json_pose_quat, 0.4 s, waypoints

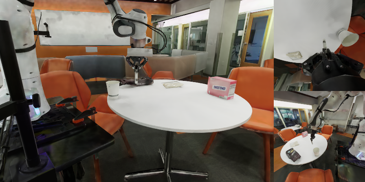R 595 36 186, 23 30 -93, -77 64 2, 17. Camera -80 -704 366, 64 70 -30, 74 -67 0
{"arm": {"position": [0.595, 0.036, 0.186], "rotation": [0.169, -0.414, 0.890, 0.089], "gripper": 0.017}}

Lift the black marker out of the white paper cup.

{"arm": {"position": [0.632, 0.024, 0.133], "rotation": [0.211, -0.461, 0.854, 0.116], "gripper": 0.000}}
